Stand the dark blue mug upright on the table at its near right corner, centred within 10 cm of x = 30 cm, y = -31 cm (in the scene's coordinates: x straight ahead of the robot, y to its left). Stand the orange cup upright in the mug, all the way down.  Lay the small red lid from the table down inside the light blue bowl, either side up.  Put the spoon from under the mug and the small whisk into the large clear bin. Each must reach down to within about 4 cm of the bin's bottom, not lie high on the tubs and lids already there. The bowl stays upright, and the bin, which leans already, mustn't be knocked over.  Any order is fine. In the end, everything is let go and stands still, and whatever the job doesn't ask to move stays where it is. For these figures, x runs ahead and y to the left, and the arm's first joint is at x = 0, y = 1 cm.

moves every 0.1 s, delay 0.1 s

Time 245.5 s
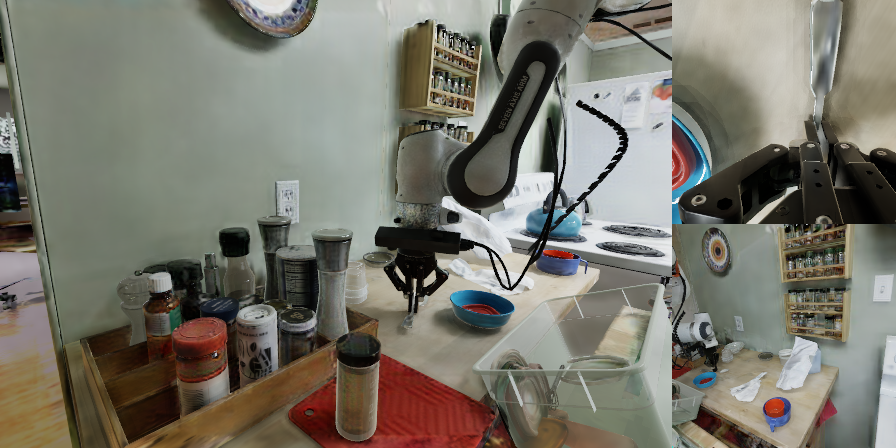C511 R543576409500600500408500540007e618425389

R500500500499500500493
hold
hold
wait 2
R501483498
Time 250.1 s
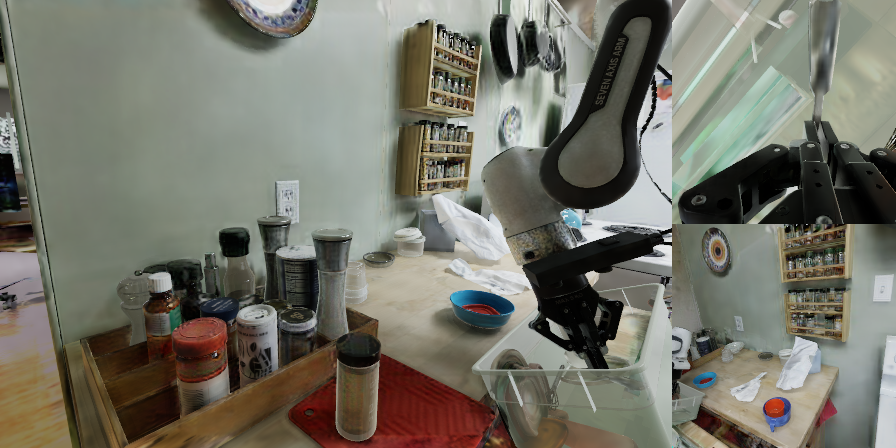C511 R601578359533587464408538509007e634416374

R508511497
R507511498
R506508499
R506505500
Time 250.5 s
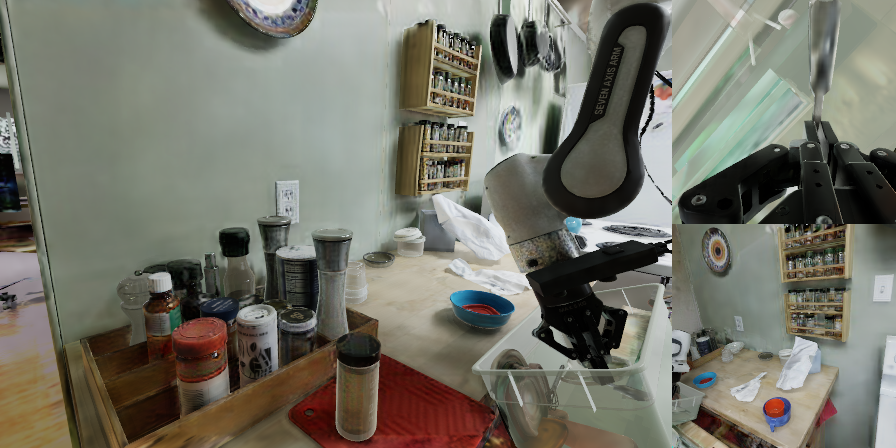C511 R602580358533587464408538509007e632417374

R505503501
R504502501
R504502501
R504502501
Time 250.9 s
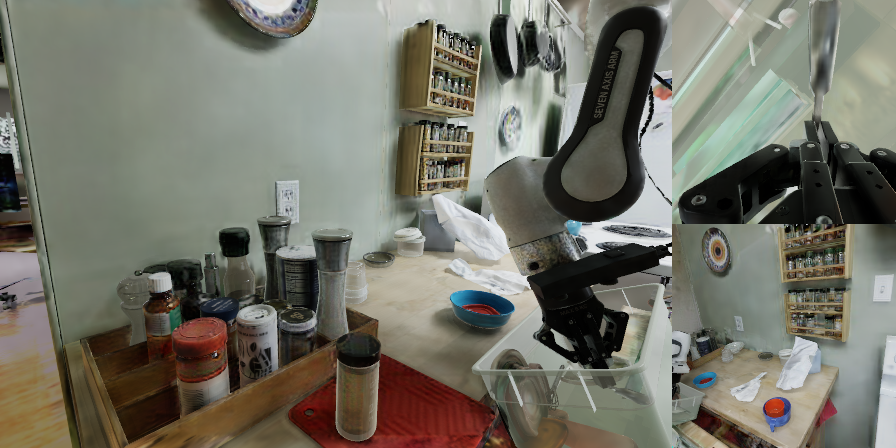C511 R602581358533588464408538509007e631417375

R504501501
R503500502
R502500502
R500499502
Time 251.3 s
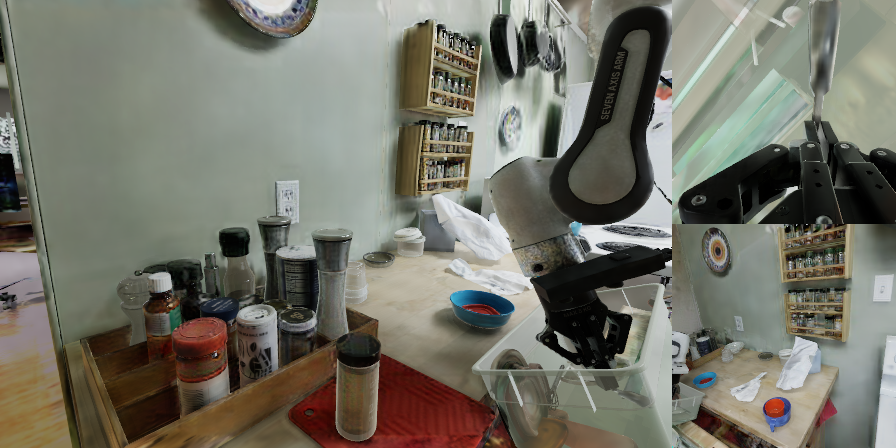C511 R603581357533588465408538509007e631417374

R500499502
R499498502
R499498501
hold
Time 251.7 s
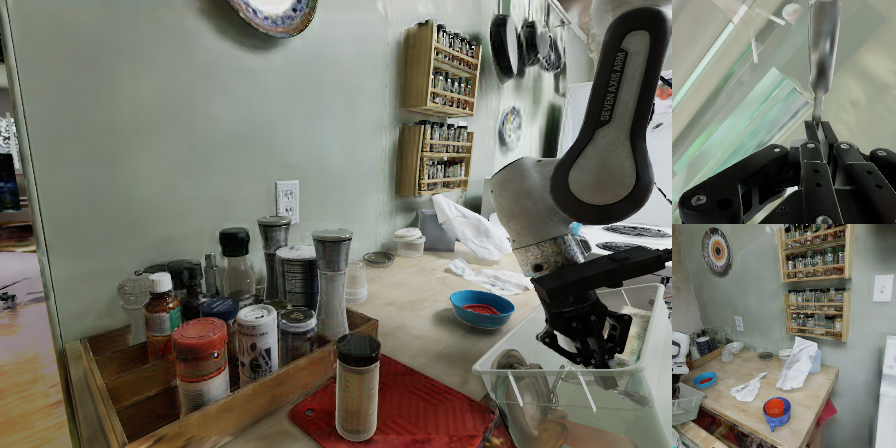C511 R603581358532588465408538510007e631417374

hold
hold
hold
hold
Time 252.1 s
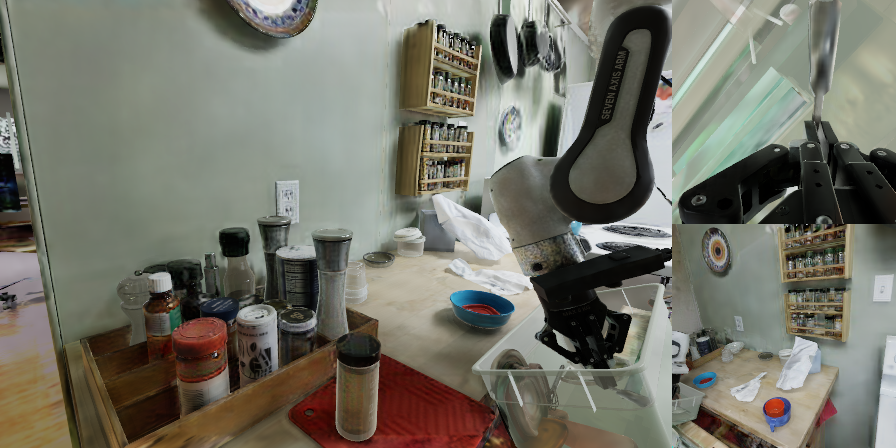C511 R603581358532588466408537510007e631417374

hold
R502500500
R502500500
R502500500499499500518
R501500500499499500518
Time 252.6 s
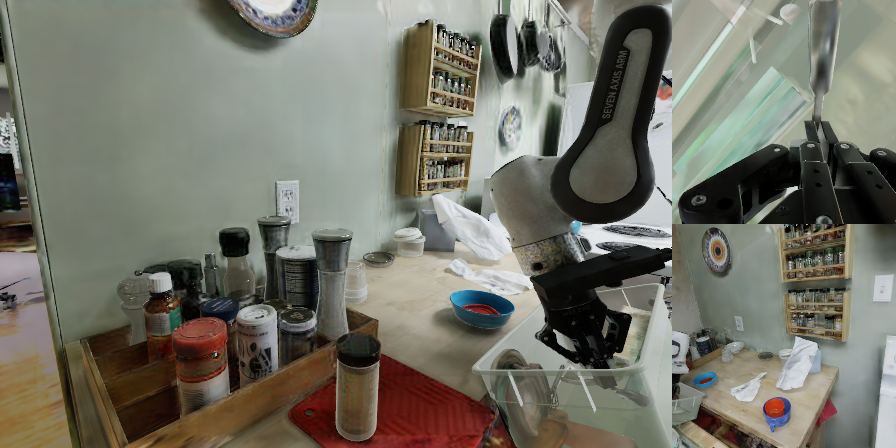C511 R603581358532588466408537510007e632417374

R501500500499499500517
R500500500499499500508
hold
hold
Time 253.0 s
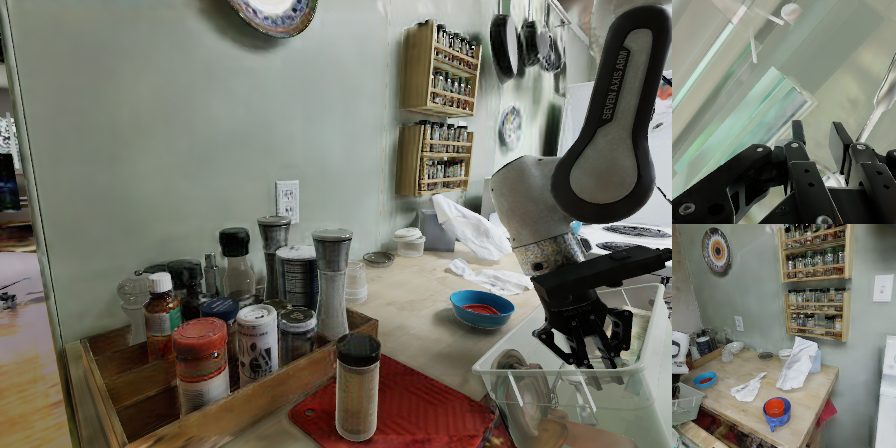C511 R603581358532588466408537510025e632417374

hold
hold
hold
hold
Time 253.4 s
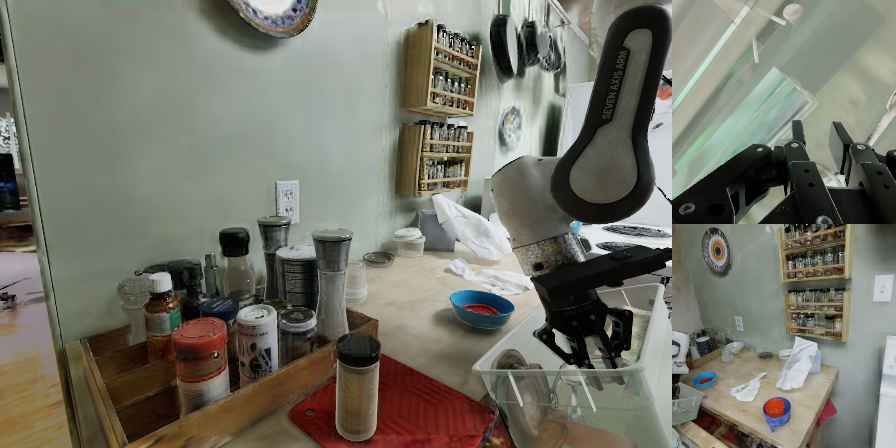C511 R603581358532588466408537509025e632417374

hold
R494485506
R488470512
R480450521
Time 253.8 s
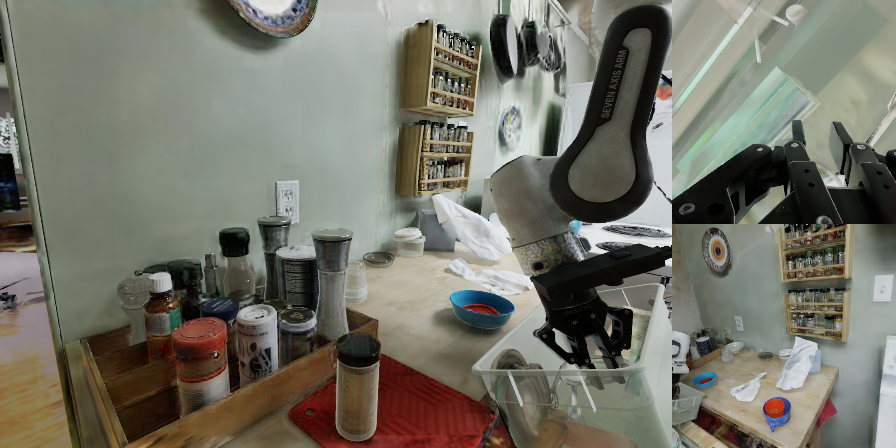C511 R602577359534587464408538507025e637416372

R475435527
R473427530503502501530
R474424531504502501530
R476429529504502501540
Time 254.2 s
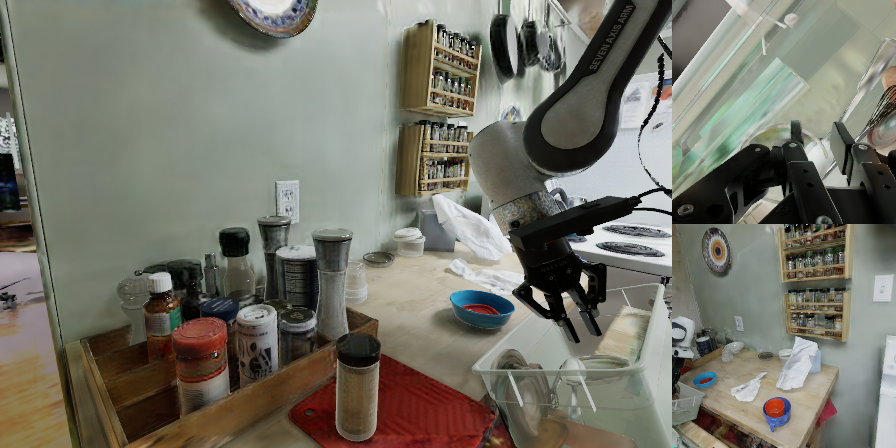C511 R594557367533587464408538506041e651413368

R478434526503502500540
R485457517503502500540
R491477510502502499533
R496493504502502499523
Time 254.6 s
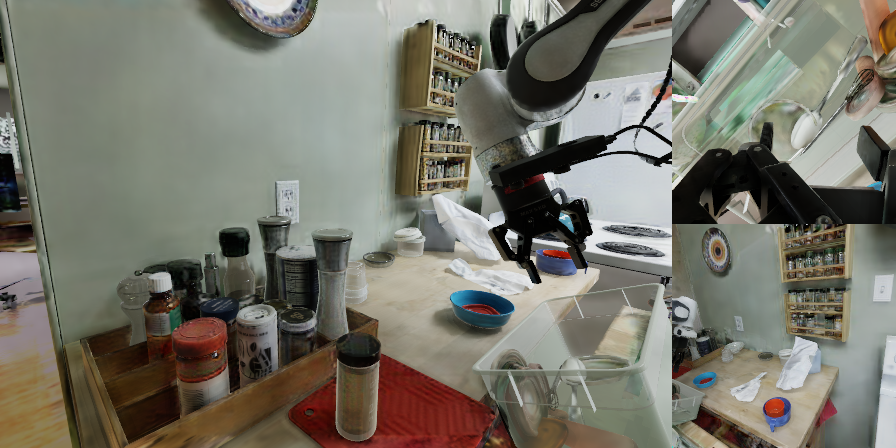C511 R590543372531588465407536507079e660413364

R498500501502502498514
R498502501502502498505
R498502501502502498500
R498502500
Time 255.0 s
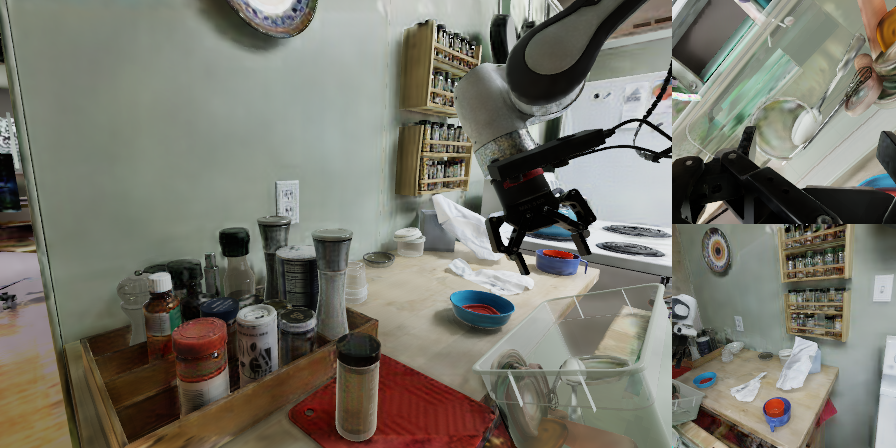C511 R590543373532588465407537508088e660413363

R497502500
R497501500
R497501499
R498501499
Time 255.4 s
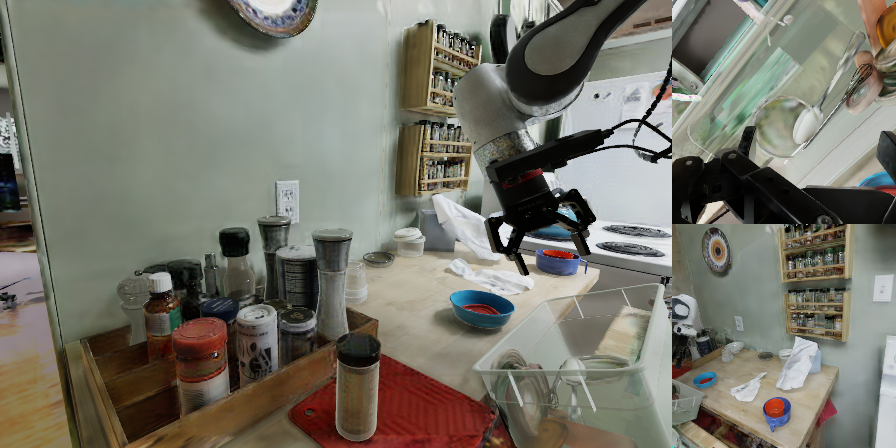C511 R590543373532588466408538509088e660413363

hold
hold
hold
hold
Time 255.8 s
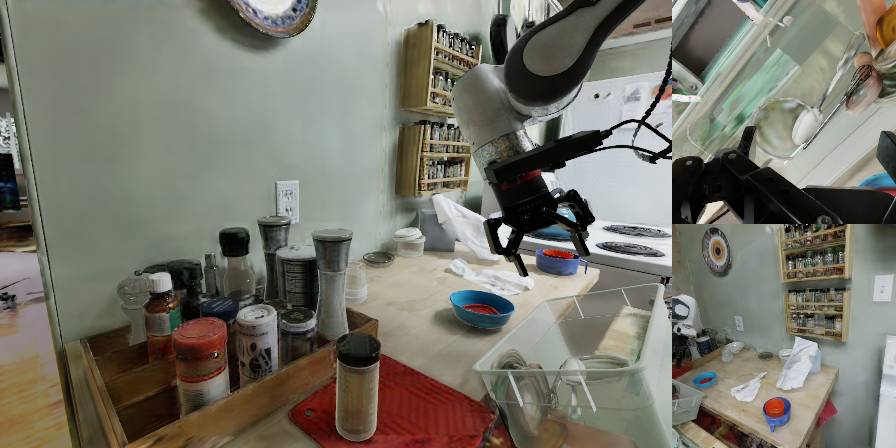C511 R590543372533588466408538509088e659413364

hold
hold
hold
hold
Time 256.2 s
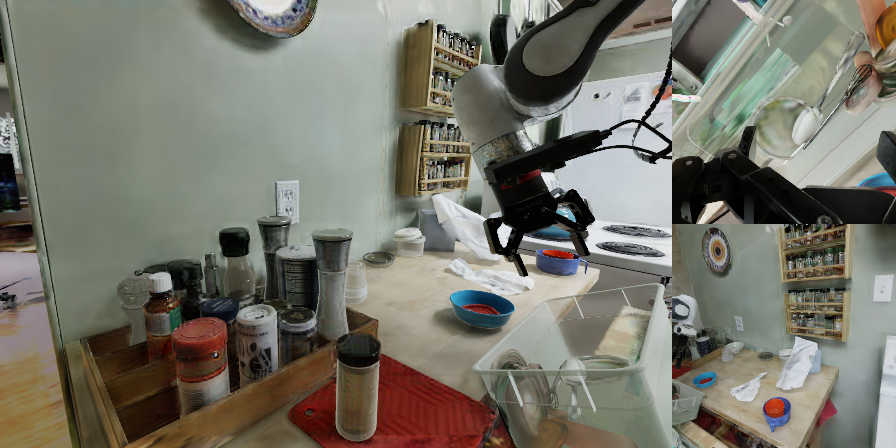C511 R590543372533588466408538509088e659413364

hold
hold
hold
hold
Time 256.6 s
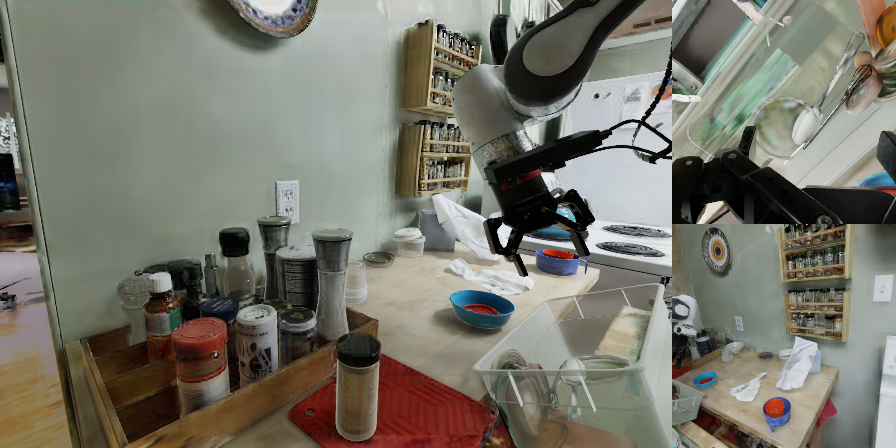C511 R590543372533588466408538509088e659413364

hold
hold
hold
hold
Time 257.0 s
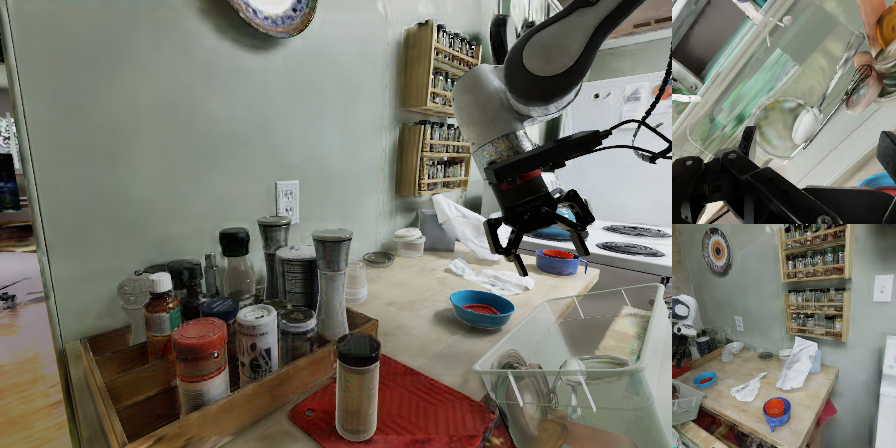C511 R590543372533588466408538509088e659413364

done
